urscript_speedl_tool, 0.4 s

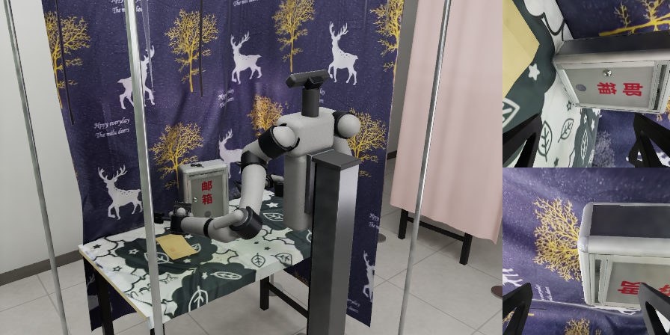R -65 691 1830, -76 -11 64, -8 99 7, 89. L -275 786 1586, -12 32 94, 10 -94 33, 78. Camera 959, 0 34 94, 100 0 0

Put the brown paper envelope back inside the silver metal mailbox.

speedl(in_tool([0.000, 0.000, 0.000, 0.00, 0.00, 0.00]), a=5) # right
rq_move(1) # right
speedl(in_tool([-0.011, -0.108, -0.048, 0.06, 0.11, -0.25]), a=5) # left
rq_move(9) # left
